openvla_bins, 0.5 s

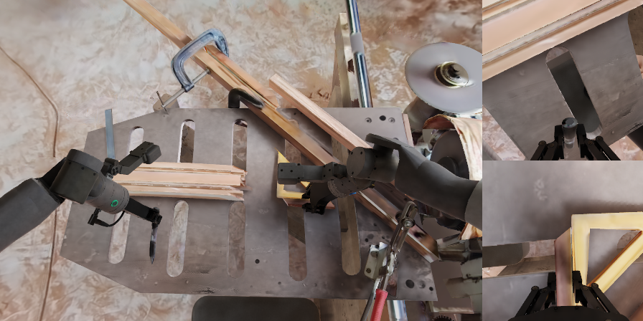R 161 102 866, -32 36 88, 8 -91 40, 18. L -200 132 798, 30 41 86, 88 22 -41, 15. Camera 863, -4 -42 -91

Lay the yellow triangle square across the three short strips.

128 125 121 127 128 127 111 122 134 142 100 93 182 34
